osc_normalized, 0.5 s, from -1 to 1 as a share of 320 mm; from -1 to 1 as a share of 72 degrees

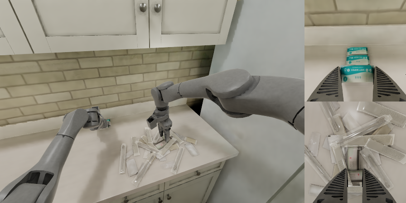R 618 -47 54, 7 -10 -99, 84 55 0, 44. L 716 387 59, 65 22 -73, 32 -95 -1, 95. Base. Camera 52 22 651, 86 1 -50, 1 -100 -1

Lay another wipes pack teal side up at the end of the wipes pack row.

[0.023, 0.008, -0.020, -0.005, -0.001, 0.000, 0.29, 0.012, -0.001, -0.065, -0.026, 0.078, -0.005, -0.50, 0.000, 0.000, 0.000]
